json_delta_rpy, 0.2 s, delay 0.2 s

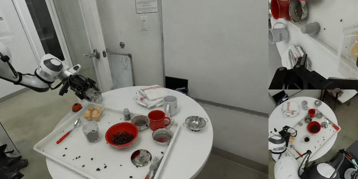R 700 182 158, 28 -62 -73, -30 67 -68, 85. Camera 154 -534 620, 70 54 -46, 55 -82 -13

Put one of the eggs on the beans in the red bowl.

{"arm": {"position": {"x": 9.6, "y": -19.8, "z": -1.9}, "rotation": {"roll": 2.7, "pitch": 1.2, "yaw": 0.0}}}
